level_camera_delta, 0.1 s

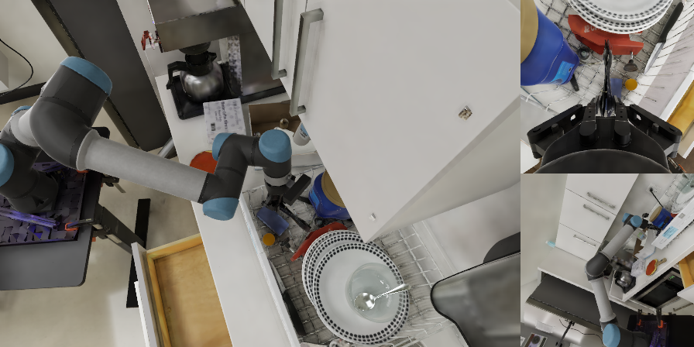R 63 953 386, 9 99 -12, -64 -4 -77, 27. Camera 1076, 0 89 46, 100 0 0

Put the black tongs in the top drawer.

R499477498502500496473
